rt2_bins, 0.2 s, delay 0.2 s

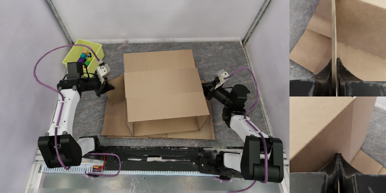R 342 -175 180, 66 75 -8, 75 -66 -3, 0. L 275 238 203, 48 -72 -50, -83 -56 0, 2. Camera -166 -6 977, 46 10 -88, 13 -99 -4

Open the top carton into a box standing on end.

0 128 127 129 128 128 128 255 128 129 128 128 128 128 255
